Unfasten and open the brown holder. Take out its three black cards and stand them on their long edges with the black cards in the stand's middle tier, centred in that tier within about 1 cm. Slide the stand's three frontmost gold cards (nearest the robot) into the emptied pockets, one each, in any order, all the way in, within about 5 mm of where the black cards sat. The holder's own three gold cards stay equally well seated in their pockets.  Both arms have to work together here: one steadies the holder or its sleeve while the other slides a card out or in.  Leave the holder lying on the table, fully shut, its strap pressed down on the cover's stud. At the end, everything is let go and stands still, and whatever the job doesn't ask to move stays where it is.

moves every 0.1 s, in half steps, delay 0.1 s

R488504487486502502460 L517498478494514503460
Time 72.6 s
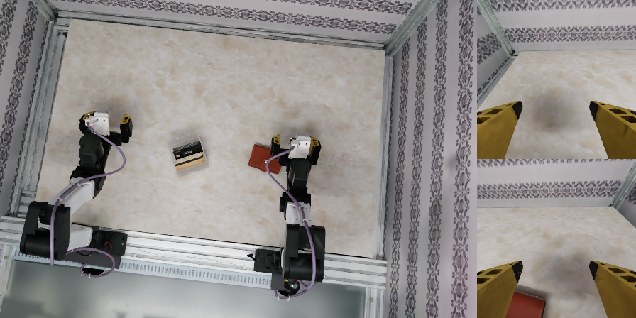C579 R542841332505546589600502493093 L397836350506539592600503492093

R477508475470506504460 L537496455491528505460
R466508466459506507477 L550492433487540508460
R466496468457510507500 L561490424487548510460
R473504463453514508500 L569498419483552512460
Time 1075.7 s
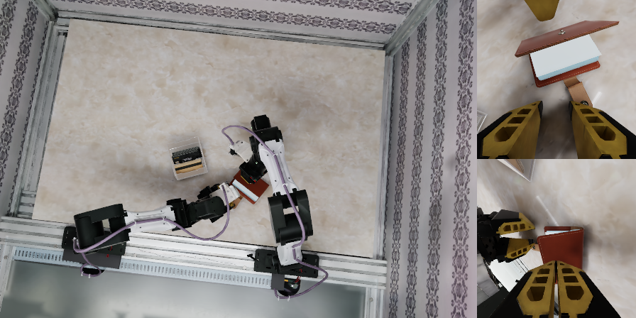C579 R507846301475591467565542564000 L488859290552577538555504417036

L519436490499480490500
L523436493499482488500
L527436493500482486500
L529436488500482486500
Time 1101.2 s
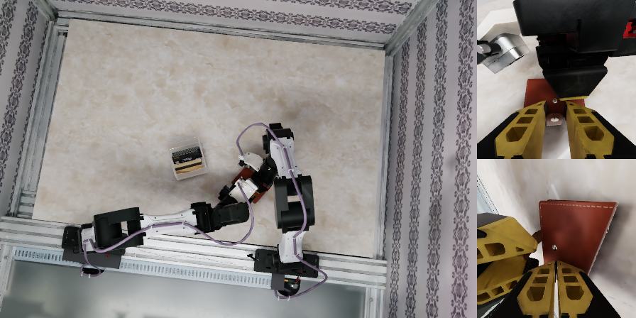C579 R514854293469581451550558565000 L505850295551565556574500433023

L493514505
L493514505
L490512503501498506509
L490512499501498506509
L485510496501498506505
L483510492503498506500
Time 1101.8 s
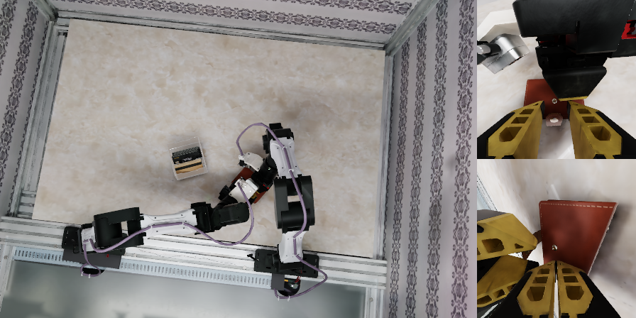C579 R514854293469581451550558565000 L505850295552564556574500433031

L476510487504498503500
L468508484506498501500
L468508486507496505500
L466504482505498507500
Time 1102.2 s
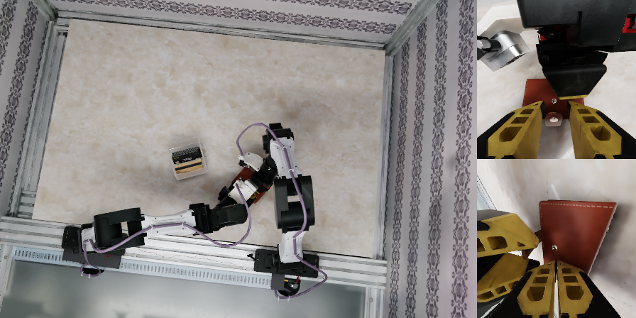C579 R514854293469581451550558565000 L505851294553562558574499433031

L468496482507496505500
L461500480505496505500
L459498479505498507500
L461492480507498505500
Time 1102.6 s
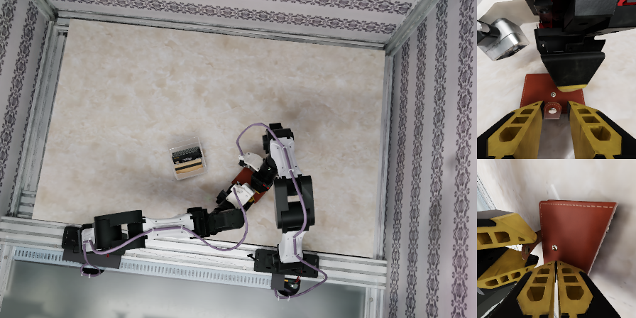C579 R514854293469581451550558565000 L503852292554560559574499433031

L463488480506498503500
L466490484505496505500
L471492489505496507500
L473492493503498508500
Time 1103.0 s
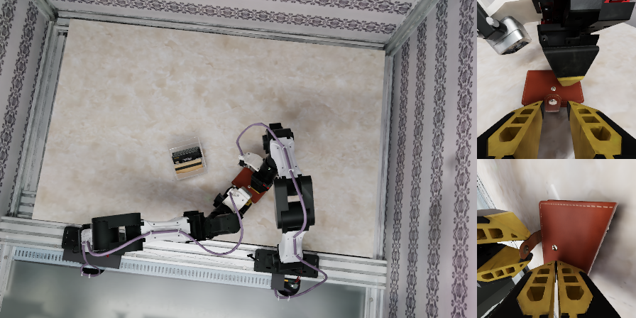C579 R514854293469581451550558565000 L502852291555557560574499433031

L473494493501498508500
L473496491501498510500
L473496491501498510500
L473500493501498512500
